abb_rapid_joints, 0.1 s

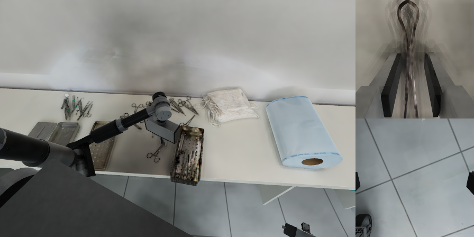R joints 91 -75 -88 -80 17 61 -6, 466 -430 -210, 34 1 -94, 0 -100 -1, 82. L joints -108 -80 134 -107 -21 112 -45, 510 270 17, 1 0 -100, -8 -100 0, 17. Torso joints 544. Base. Head 25 50. Camera 139 34 723, 58 26 -77, 43 -90 2
T_ROB_R: MoveAbsJ [90.7,-75.1,-87.6,-79.7,17.3,61.4,-5.5], vmax, fine, tool0;
T_ROB_R: g_MoveTo 81.8;
T_ROB_L: MoveAbsJ [-107.8,-79.6,134.3,-107.2,-21.0,111.6,-45.2], vmax, fine, tool0;
T_ROB_L: g_MoveTo 17.4;
Set_torso [544.2];
Set_base [0.0,0.0,0.0];
Set_head [24.9,49.8];

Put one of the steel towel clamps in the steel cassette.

T_ROB_L: MoveAbsJ [-107.6,-79.6,134.3,-106.9,-20.8,111.0,-45.1], vmax, fine, tool0;
T_ROB_L: g_MoveTo 16.0;
Set_head [24.9,49.7];
